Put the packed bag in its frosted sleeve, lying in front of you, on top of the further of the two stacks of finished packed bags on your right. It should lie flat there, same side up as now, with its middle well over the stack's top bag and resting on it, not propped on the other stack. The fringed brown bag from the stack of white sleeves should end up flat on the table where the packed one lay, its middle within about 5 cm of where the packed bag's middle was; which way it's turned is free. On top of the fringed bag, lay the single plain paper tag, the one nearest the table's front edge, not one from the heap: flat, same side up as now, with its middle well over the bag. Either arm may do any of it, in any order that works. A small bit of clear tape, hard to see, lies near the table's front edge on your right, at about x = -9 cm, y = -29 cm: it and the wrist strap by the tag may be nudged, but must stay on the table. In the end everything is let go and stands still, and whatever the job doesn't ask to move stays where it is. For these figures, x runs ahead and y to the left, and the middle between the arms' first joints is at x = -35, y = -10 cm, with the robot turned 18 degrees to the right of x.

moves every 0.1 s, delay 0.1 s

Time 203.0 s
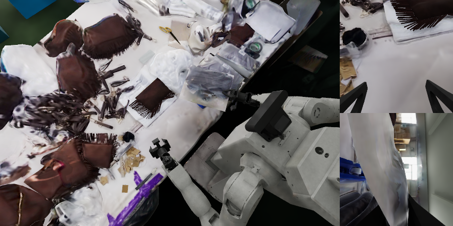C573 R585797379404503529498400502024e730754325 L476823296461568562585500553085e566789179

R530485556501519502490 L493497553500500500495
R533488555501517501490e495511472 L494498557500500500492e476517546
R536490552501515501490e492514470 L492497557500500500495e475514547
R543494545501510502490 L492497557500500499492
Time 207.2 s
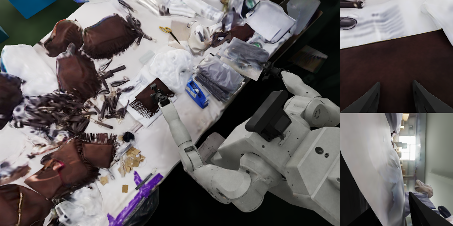C573 R661818444411498546502400500038e722766324 L468844393461570560584500555048e538793264

R502511496498500497511 L516527474497501497500
R503511495498500497507 L522527464496500497500
R509511492498500497506 L529528452495500497500
R514511489498500497500 L531527446495500496500
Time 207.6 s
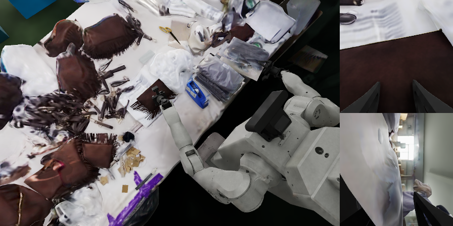C573 R661817444411497546503400499050e722766325 L472844388461568562584500554048e540795258

R523511484498499497506 L531525444495501496500
R530512480498500496505 L530525444495500497500
R534513478497500496506e507494483 L530524444495500497500
R535512477497500497500e506495481 L532524445495500497500
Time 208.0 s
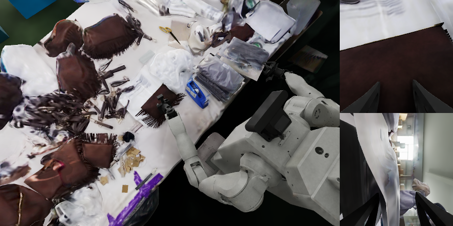C573 R669817441411497546503400498056e724763322 L481845373461569562584499554048e547800241

R532507478497500497500 L532523445495501497500
R528501478497500496500 L532523445495501497500e515501448
R525494482497500497500 L532523445495500497500e514498448
R519491484497499497500e504495480 L531522445495501497500
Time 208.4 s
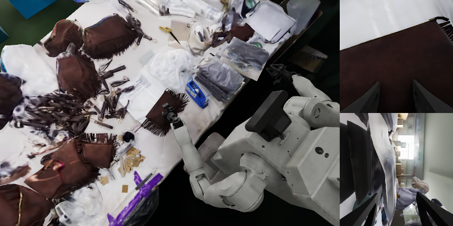C573 R681814435412498547502400498059e727760316 L491846357461569562584499554048e554801224

R512496487498499497500e498502482 L532522446495501497500
R507501489 L533522446495501497500
R502510490497499498500 L531521450495500497500
R501509494497499498500 L529521454494501497500
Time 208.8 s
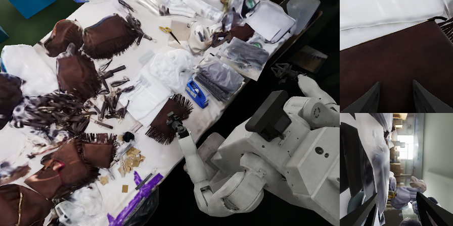C573 R685809432412497547502400498059e728759311 L500847341461568562584499554048e559800208

R502510495497500497500e494507494 L523521463494501497500
R501510496498500497500e494509493 L517521471495501497500
R501509495 L512520479495500497500
R499512494497499498500 L510520484494500497500
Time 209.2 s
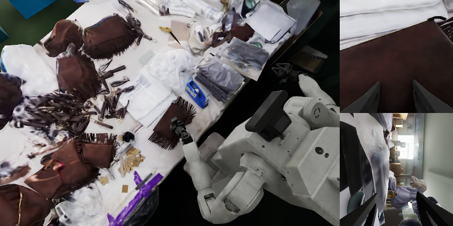C573 R686808432412498547502400498059e727760310 L505847333461568562584499554048e563798199

R502506498 L509520486494501497500e498498493
R502502499 L509520487495501497500e497498493
R501502499 L508519487495501497500
R501502499 L508520487494501497500
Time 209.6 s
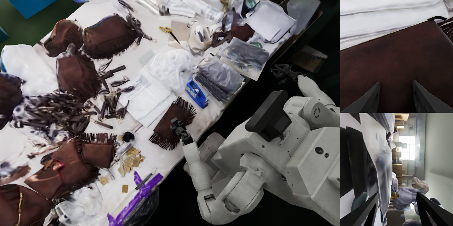C573 R685810431411499546501400500059e727760310 L505847333461568562584499554048e563797198

L508520487494501497500
L508519488494501497500
L508519488495501497500
L508519487495501497500
L508514487495501497500
L508509487495501497500
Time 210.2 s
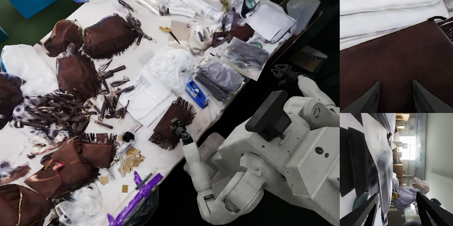C573 R685811431411500546501400500059e727760309 L505847333461568562584499554048e563797197

L507495487495501497500
L506481489496500498500
L497471485496502498500
L487465481496503498500e477491481
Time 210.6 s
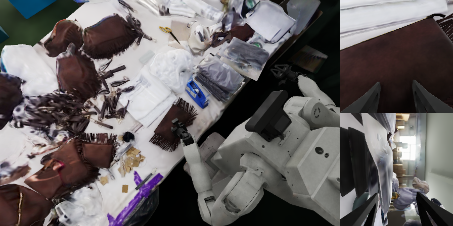C573 R685811431411500546501400500059e727760309 L508843329464573558585499553048e562796195

L471474464493505499500e457482469
L459482451490508500500
L449488440487509499506e436461454
L446490433485510498506e426448449
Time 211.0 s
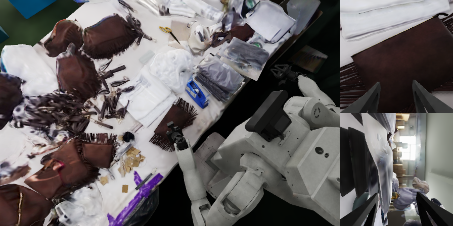C573 R685811431411500546501400500059e727760309 L498834316470579553588501548048e550790185

L443489427484512497507e415431446
L434487417482513496500e407413443
L424486406480515496506e399393442
L413484395478516495500e393373444
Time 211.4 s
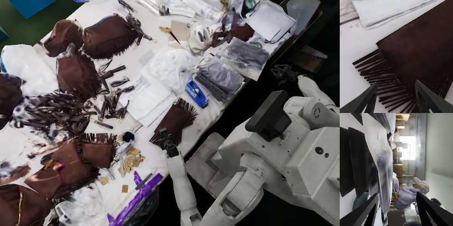C573 R685811431411500546501400500059e727760309 L488833303477585548592503539056e534779174

L404486384475517495500e392359449
L395488373473518494500e395350455
L386490363472519494500e402349462
L377493351469520493500e412354469
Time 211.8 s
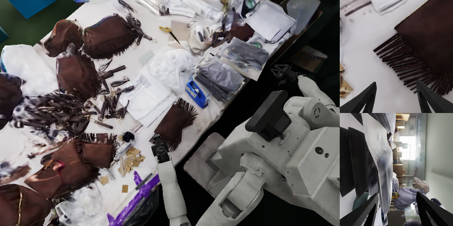C573 R685811431411500546501400500059e727760309 L479834290484590541595504530059e519764167

L364494338467521493500e423364475
L351495325465521494500e435378480
L359492336468517495500e449394482
L353494328468517496500e462414486
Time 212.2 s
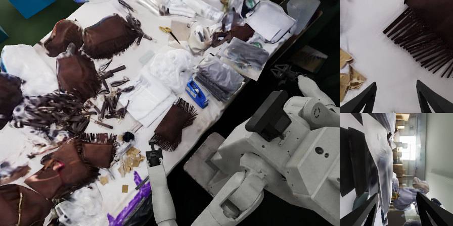C573 R685811431411500546501400500059e727760309 L470837278493594532598501518059e505747164

L352497326468516497500e473437491
L364505338471513498500e484464497
L389514361476510497500e491490505
L423523395483506497500e496508509
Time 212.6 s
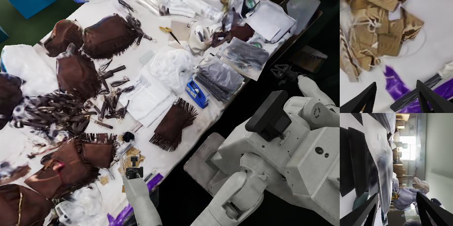C573 R685811431411500546501400500059e727760309 L438839243497599512600502503059e497732162

L455530430490502497500
L481525470497500499500
L499517498
L502507504
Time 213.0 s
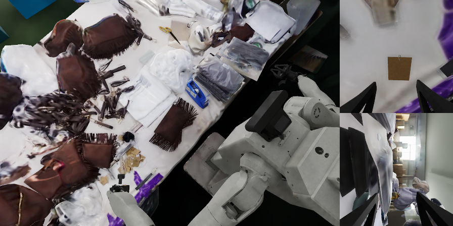C573 R685811431411500546501400500059e727760309 L421848218499600499600501499059e496736165

hold
L498499497
L498498497
L498498498
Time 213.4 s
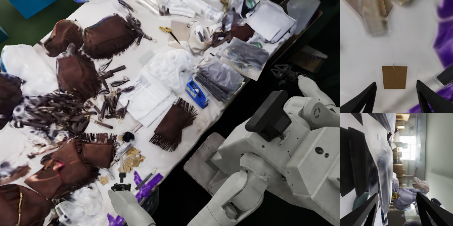C573 R685811431411500546501400500059e727760309 L422850220501600500600499499059e496738166

L499499499
hold
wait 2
L500503498
L500505497
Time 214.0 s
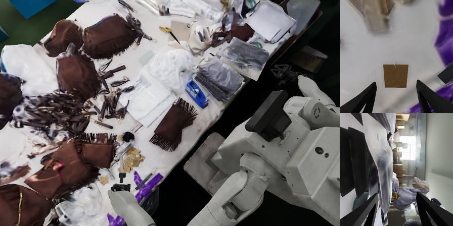C573 R685811431411500546501400500059e727760309 L422849219500600500600500498059e496737166

L500507496500501500500
L501507496
L502509499
L503510500
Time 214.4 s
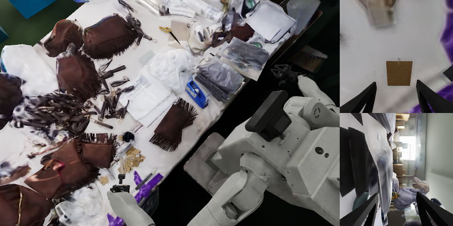C573 R685811431411500546501400500059e727760309 L420850217500600500600500498059e496738166

L503510501
L503509501
L501509501
L500507501
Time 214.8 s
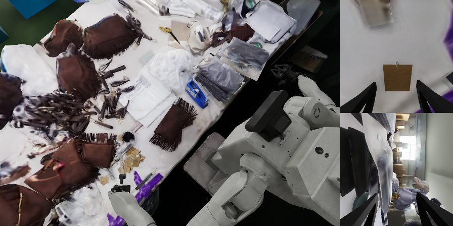C573 R685811431411500546501400500059e727760309 L421853217500600500600500498059e497740167

L501508502
L501508502
L500500500
L500500500500500500500
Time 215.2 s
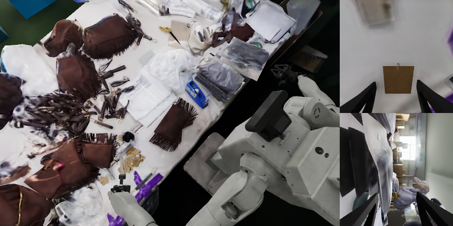C573 R685811431411500546501400500059e727760309 L421855217501600500600499498060e497741168

hold
L501502501
L501502500500500500473
L501501500500500500473
L502501500500500500485
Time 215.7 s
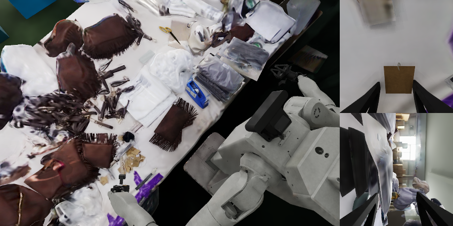C573 R685811431411500546501400500059e727760309 L421855217501600500600499498043e497741168

L500501500500500500495
L500501499500500500495
L500501500500500500495
L500501500500500500505
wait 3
L501497501
L501493501
L503484503
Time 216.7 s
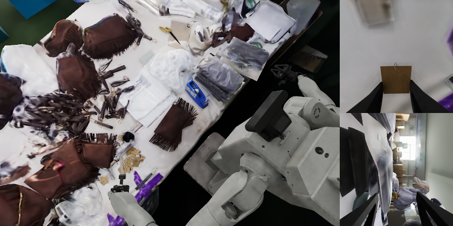C573 R685811431411500546501400500059e727760309 L421854217501600500600499498039e497740167

L506475505
L512474513499503500500
L517476521499506500500
L527484537500509499500
